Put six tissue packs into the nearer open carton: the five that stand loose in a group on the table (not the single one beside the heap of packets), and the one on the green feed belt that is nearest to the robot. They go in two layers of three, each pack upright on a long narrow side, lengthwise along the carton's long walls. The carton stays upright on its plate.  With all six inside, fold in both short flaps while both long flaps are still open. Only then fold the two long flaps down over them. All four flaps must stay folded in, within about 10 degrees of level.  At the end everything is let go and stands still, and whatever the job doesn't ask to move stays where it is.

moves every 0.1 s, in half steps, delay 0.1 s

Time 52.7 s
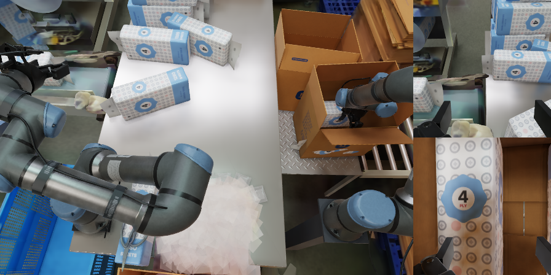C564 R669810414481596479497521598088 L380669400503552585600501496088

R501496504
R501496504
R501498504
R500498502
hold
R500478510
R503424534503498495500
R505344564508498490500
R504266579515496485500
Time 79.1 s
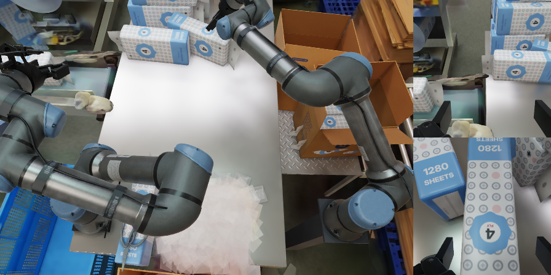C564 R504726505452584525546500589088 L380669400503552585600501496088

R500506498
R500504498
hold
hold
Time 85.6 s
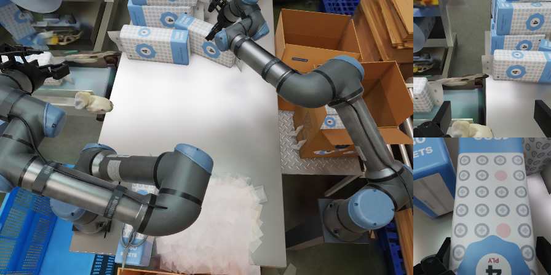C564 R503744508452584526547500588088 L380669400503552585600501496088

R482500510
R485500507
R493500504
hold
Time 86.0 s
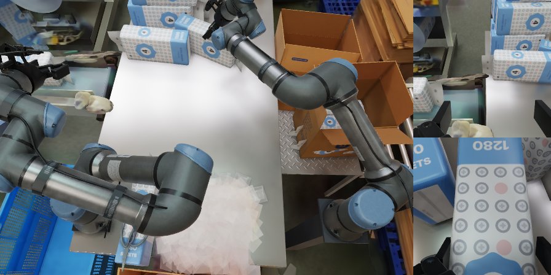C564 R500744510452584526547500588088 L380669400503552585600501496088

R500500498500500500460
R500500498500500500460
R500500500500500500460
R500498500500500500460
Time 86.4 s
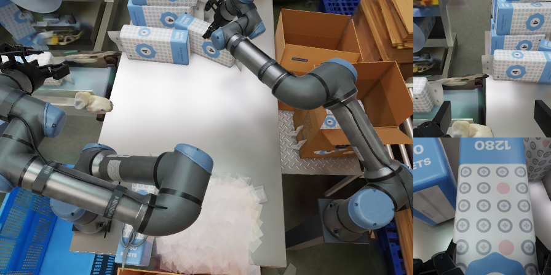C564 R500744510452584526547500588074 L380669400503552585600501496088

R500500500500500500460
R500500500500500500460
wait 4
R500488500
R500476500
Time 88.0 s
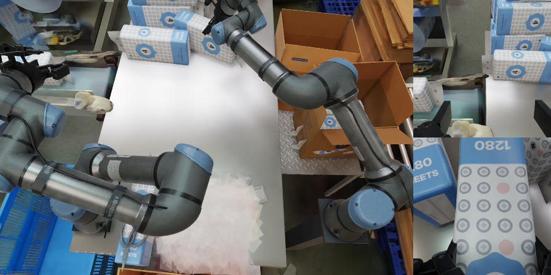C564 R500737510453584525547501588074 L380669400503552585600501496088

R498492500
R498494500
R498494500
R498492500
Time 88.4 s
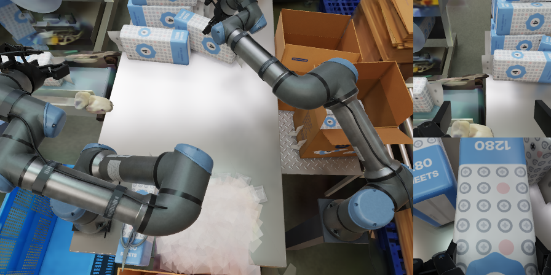C564 R500737510452584525547500588074 L380669400503552585600501496088

R500496500
hold
hold
hold
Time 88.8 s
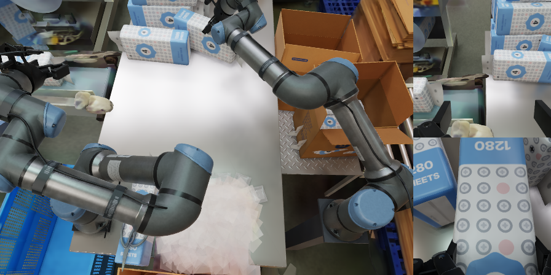C564 R500736510452584526547500588074 L380669400503552585600501496088

hold
R514476497
R548416486502496500490
R597344466504490499490
R636296444506486499490
R648288425504486499490
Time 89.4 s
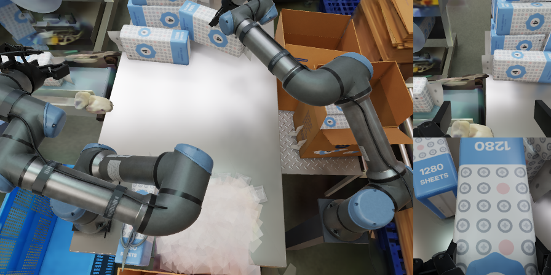C564 R510718506451584525544499590074 L380669400503552585600501496088

R635320420504488499490
R594382438502492500490
R545450469
R511490492
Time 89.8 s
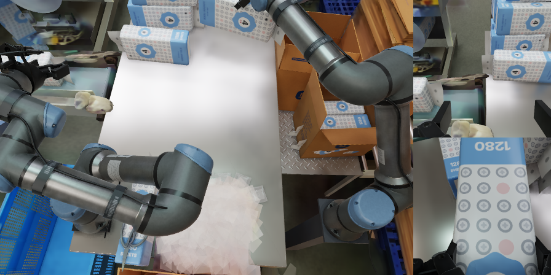C564 R532689494450583524538496592074 L380669400503552585600501496088

R502504500
hold
hold
R510502500
R537502503502496498490
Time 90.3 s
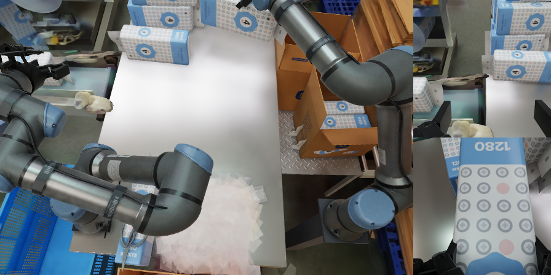C564 R533688493450583524538496593074 L380669400503552585600501496088

R578504503501494496490
R620504500503490493490
R656506493503490493490
R684506483502486491490
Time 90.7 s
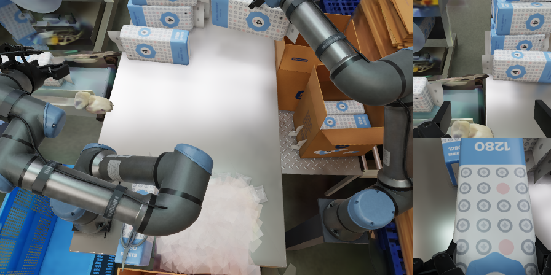C564 R548689494451584522534494594074 L380669400503552585600501496088

R706510471502484491490
R719510454502482491490
R728512436503482495490
R729512419504482497490
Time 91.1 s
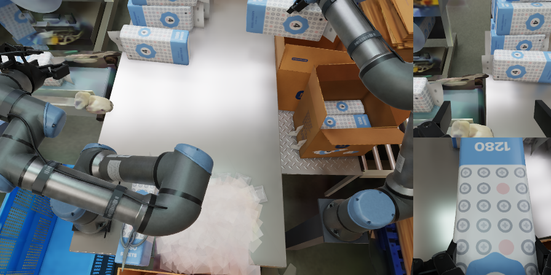C564 R586691488454586519523491597074 L380669400503552585600501496088

R723514402504480499490
R712514388504480499490
R697514375504482501490
R678514368507484503490
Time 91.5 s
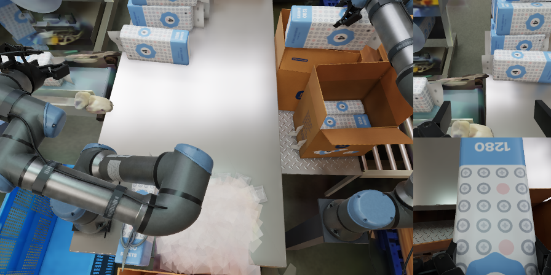C564 R626693469452586516511488599074 L380669400503552585600501496088

R653516367507484505490
R631514370507486505490
R608514378507488507490
R586512391507490507490
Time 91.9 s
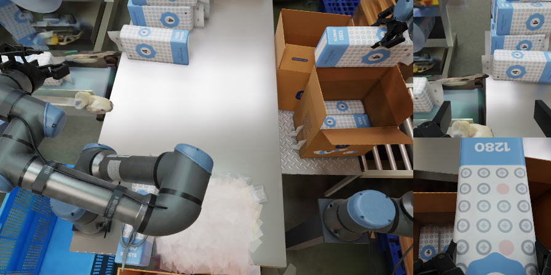C564 R654695446448584515502484599074 L380669400503552585600501496088

R564512412507492505490
R543510432505494503490
R524506458
R511502482
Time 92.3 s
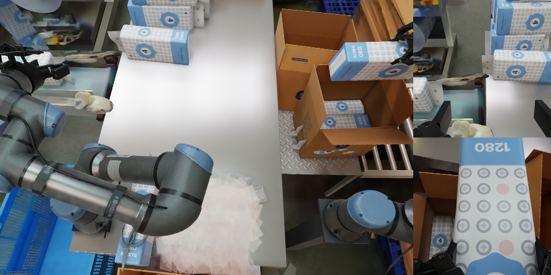C564 R665697430445582516498480598074 L380669400503552585600501496088

R501502496
hold
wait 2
R501516504
R504556520
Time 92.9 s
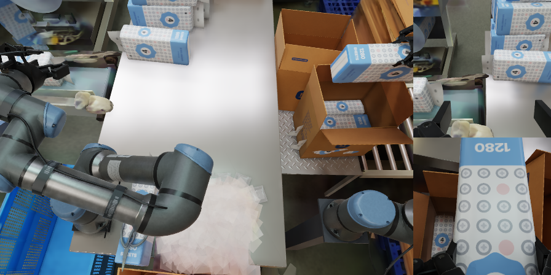C564 R666697429445582516498480598074 L380669400503552585600501496088

R507610537
R509658547
R507684544
R503692534
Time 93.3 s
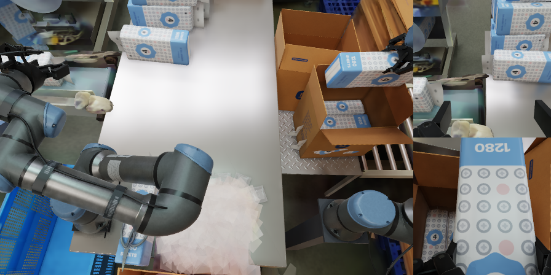C564 R668717435445582516498479598074 L380669400503552585600501496088

R498678521
R498646509
R496596501
R498544498
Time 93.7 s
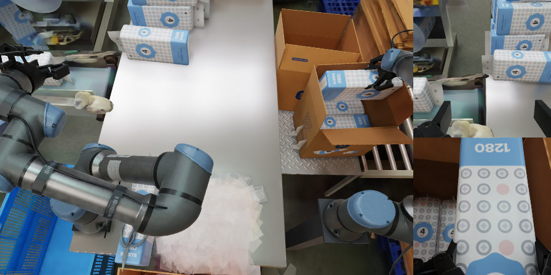C564 R668747439445582516498479598074 L380669400503552585600501496088

R498512498
hold
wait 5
R500514502
R500526502
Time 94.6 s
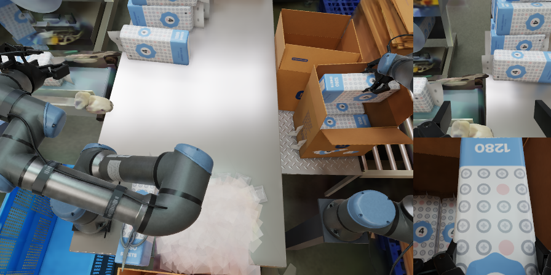C564 R667750439445582516498480598074 L380669400503552585600501496088

R501534504
R501528504
R499528504
R499528504
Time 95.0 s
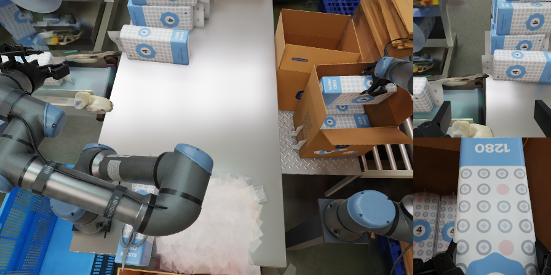C564 R667756439445582516498480598074 L380669400503552585600501496088

R499532504
R501528504
R501528504
R501528504
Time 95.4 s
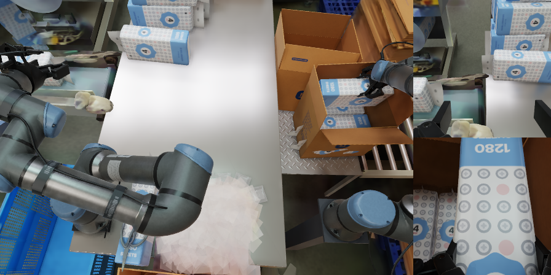C564 R667761440445582516498480598074 L380669400503552585600501496088

R501532504
R501528504
R501528504
R501530504
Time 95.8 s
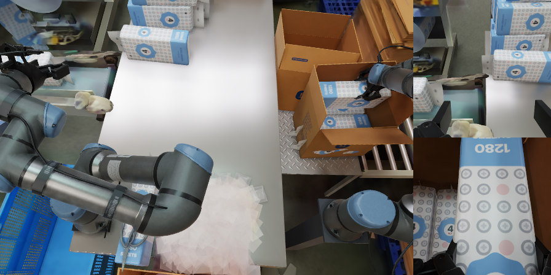C564 R667766441445582516498480598074 L380669400503552585600501496088

R501534504
R501528504
R499528504
R499528504
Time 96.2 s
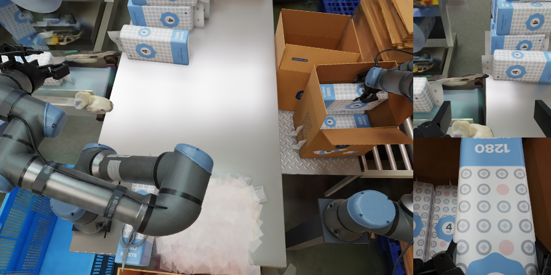C564 R667772441445582516498480598074 L380669400503552585600501496088

R499534504
R501528504
R500522502
R500516502
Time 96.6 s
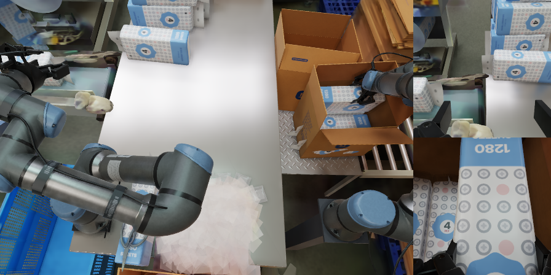C564 R667777442445582516498480598074 L380669400503552585600501496088

R500516502
R500518502
R500510500
R500506500
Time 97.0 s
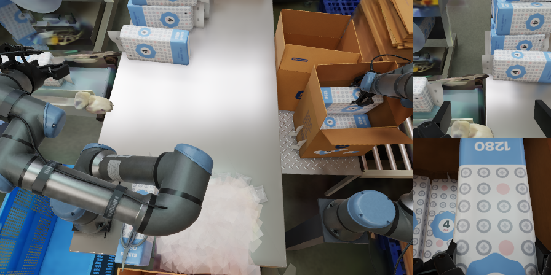C564 R667780442445582516498480598074 L380669400503552585600501496088

R500502500500500500514
R502502500500500500514
R502502500500500500514
R502502500500500500509
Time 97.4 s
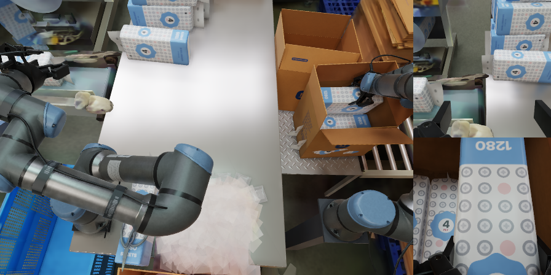C564 R667780442445582516498480598083 L380669400503552585600501496088

hold
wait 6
R506490499
R511480496
R515474495
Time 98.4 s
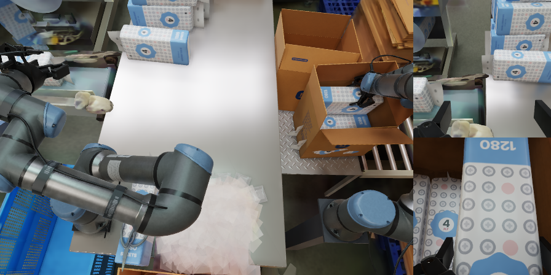C564 R668780442445582516498480598088 L380669400503552585600501496088

R515472495
R515472493
R515472493
R510474488
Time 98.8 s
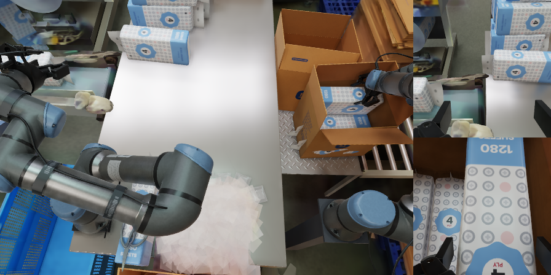C564 R671776441445582516498480598088 L380669400503552585600501496088

R505474483
R502476479
R502484487
R501494496
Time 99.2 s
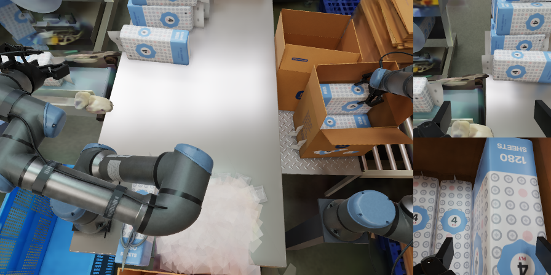C564 R672771438445582516498480598088 L380669400503552585600501496088

hold
hold
R498486498499500496500
R491450494493500487500
R482402483485500475500
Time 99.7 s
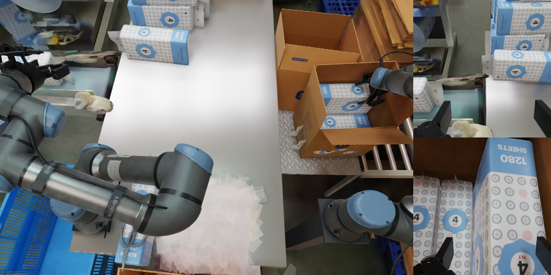C564 R672770438446583515498480598088 L380669400503552585600501496088

R479354467478500462500
R480320449478502451500
R484300430483504446500
R491300414487504447500
